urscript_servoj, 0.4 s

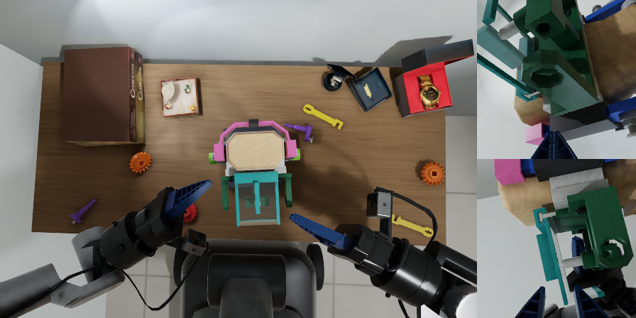R joints 31 -24 -8 -133 -116 62 -78, 226 -76 302, 45 89 3, -13 9 -99, 21. L joints -17 69 -74 -113 -135 57 42, 281 86 278, 54 -80 26, 54 9 -84, 0. Camera 292 5 858, 6 4 -100, 1 -100 -4
servoj([0.5416, -0.4126, -0.1381, -2.3168, -2.0177, 1.0807, -1.3619]) # right
rq_move(201) # right
servoj([-0.2933, 1.1962, -1.2935, -1.9714, -2.3532, 0.9985, 0.7410]) # left
rq_move(255) # left

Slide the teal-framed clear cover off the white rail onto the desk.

servoj([0.5543, -0.3714, -0.1545, -2.3134, -2.0156, 1.1306, -1.5587]) # right
rq_move(202) # right
